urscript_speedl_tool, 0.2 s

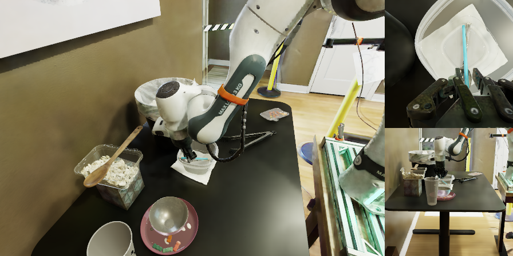R -38 560 551, 10 97 21, 52 13 -85, 28. Camera 642, -2 60 80, 100 4 0

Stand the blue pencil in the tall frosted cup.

speedl(in_tool([-0.001, 0.000, 0.002, 0.02, -0.02, 0.00]), a=5)
rq_move(255)
